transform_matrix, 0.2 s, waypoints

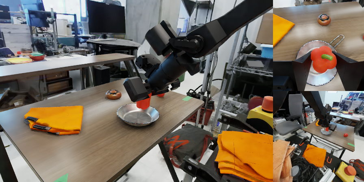R 572 23 80, 67 -8 -74, -11 -99 0, 39. Camera 257 411 289, 61 -70 -36, -74 -67 6
matrix: 0.730 -0.115 0.674 0.572 -0.086 -0.993 -0.076 0.023 0.678 -0.002 -0.735 0.080; gripper: 0.039

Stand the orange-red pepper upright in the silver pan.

matrix: 0.731 -0.110 0.674 0.575 -0.083 -0.994 -0.073 0.040 0.678 -0.003 -0.735 0.077; gripper: 0.000
